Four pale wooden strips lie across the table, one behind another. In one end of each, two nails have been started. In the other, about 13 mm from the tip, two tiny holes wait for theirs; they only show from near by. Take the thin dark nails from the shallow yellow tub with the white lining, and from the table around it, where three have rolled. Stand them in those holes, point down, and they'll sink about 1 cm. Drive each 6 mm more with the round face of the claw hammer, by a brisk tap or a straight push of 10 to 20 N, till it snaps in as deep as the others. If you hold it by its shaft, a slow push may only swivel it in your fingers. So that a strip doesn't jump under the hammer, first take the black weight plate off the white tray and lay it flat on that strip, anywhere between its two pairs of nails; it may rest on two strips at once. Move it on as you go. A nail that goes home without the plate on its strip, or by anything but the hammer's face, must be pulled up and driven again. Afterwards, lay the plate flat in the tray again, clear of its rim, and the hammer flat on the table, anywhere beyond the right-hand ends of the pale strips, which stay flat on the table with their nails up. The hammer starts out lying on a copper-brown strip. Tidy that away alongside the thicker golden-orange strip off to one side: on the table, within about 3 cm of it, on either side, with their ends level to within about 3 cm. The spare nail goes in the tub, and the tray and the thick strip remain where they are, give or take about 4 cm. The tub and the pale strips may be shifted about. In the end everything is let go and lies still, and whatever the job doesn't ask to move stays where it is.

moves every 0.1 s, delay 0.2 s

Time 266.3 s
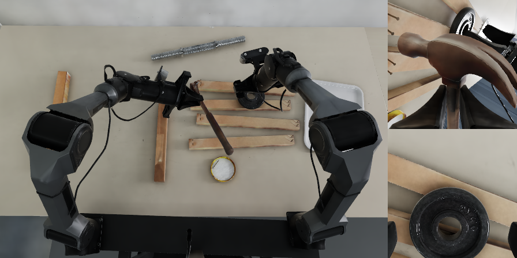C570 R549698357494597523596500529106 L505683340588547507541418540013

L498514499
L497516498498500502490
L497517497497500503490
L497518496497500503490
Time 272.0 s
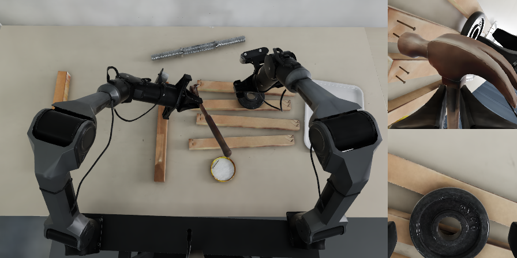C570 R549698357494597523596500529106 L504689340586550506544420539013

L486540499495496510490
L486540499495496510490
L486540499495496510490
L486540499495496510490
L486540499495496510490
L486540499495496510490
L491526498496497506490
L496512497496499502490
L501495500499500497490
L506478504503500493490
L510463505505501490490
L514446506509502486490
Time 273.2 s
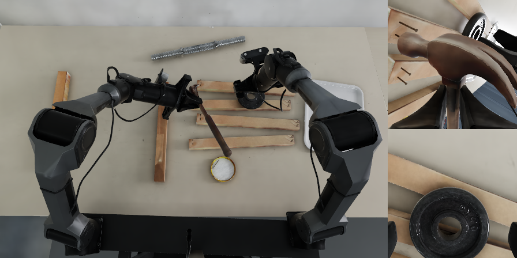C570 R549698357494597523596500529106 L504689340586550506544419539013

L508443507505501492490
L502441509501500498490
L500451510
L500464508505501496490
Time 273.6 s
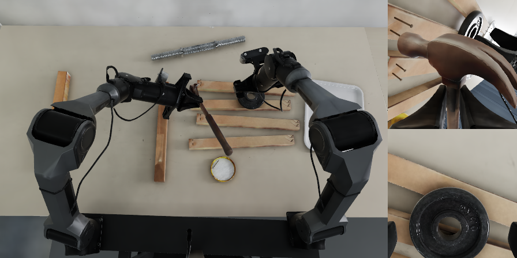C570 R549698357494597523596500529106 L504685340586550505544421544013

L502474507508502494490
L504477506508502493490
L505479505508503493490
L505478506508502493490
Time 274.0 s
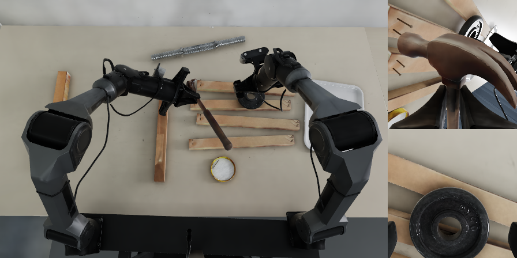C570 R549698357494597523596500529106 L502685341584553505546423545013

L505476507508502492490
L505475507508501492490
L506475507508501492490
L507472507507501492490
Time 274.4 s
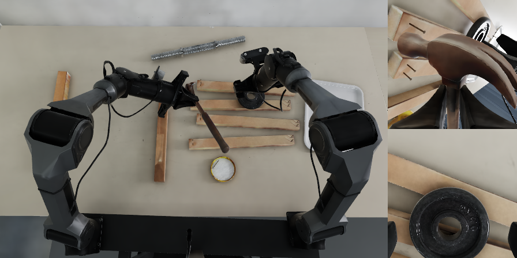C570 R549698357494597523596500529106 L501688341584554504546424545013

L508470508507501492490
L508468508508501492490
L508467508508501492490
L508467508508501492490
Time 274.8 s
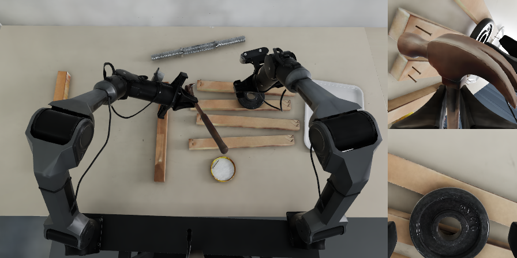C570 R549698357494597523596500529106 L501689341584554504546424545013

L508467508508501493490
L507470507507502493490
L505476505506502495490
L503485503504501497490
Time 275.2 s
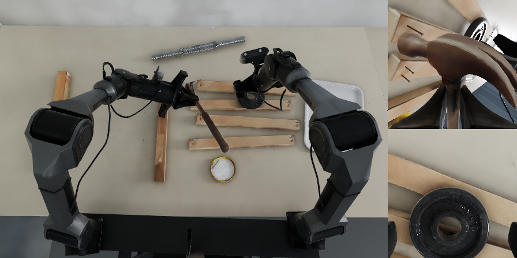C570 R549698357494597523596500529106 L502685342586550506543420542013

L501495501
hold
hold
hold
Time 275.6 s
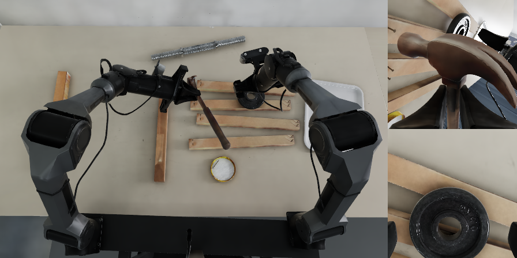C570 R549698357494597523596500529106 L503681343588547506541418539013

L504503501
L509505501
L508508502
L506511501
L503514501
L501516501
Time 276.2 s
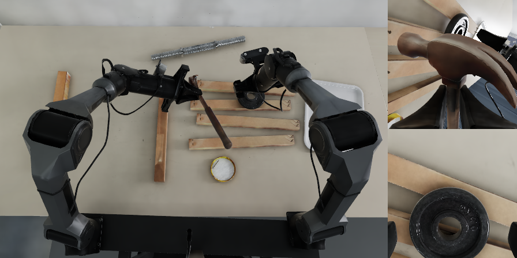C570 R549698357494597523596500529106 L504682343588547507541417539013

L500517500498499502490
L499517498498499503490
L499517497497499503490
L498517496497500503490
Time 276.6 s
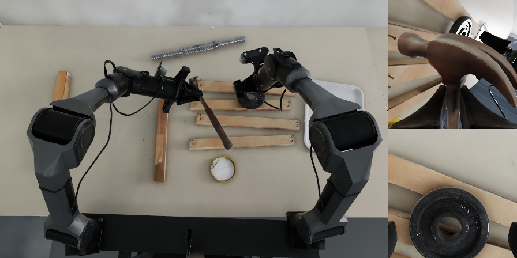C570 R549698357494597523596500529106 L504684344588547507541417539013

L498518495497500503490
L498518495497500503490
L499515495497500503490
L499512496498500503490
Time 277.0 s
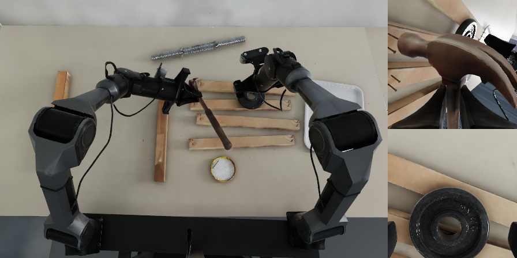C570 R549698357494597523596500529106 L504687344587548507542418540013

L499512496498500502490
L499512496498500502490
L499512496498500503490
L499512496497500502490
L499511496497500502490
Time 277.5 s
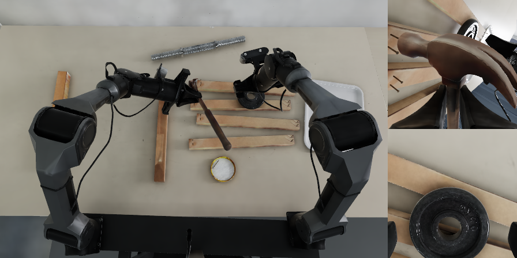C570 R549698357494597523596500529106 L504687344587548507542418539013

L499510496497500502490
L499510496497500502490
L499509497498500502490
L499509497
L499508497
L499508497
L499507497
L499507497
L499506498
L499506498
L495516497497499504490
L492524497496498506490
L490529496495498507490
L491527498495498507490
L490531496494498507490
